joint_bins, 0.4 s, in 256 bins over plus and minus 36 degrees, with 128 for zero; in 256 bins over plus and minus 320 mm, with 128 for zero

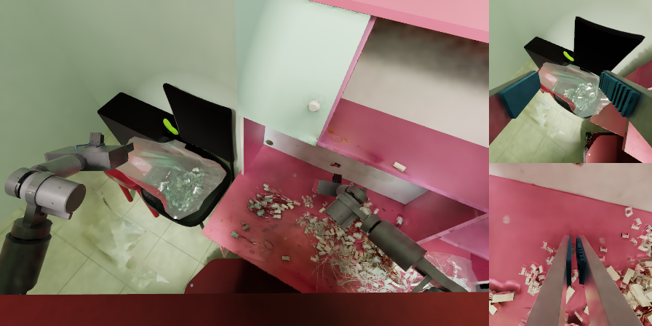R joints 117 -91 52 52 -10 -55 -123, 449 -327 50, 48 -13 -87, -25 -97 0, 6. L joints -87 -86 111 -127 14 77 -20, 468 373 291, 74 0 -67, 1 -100 1, 74. Torso joints 193. Base. Camera 60 -1 846, 54 -1 -84, -1 -100 0

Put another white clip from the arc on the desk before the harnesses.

121 123 126 153 123 106 128 2 128 128 128 128 128 128 128 255 128 128 128 128
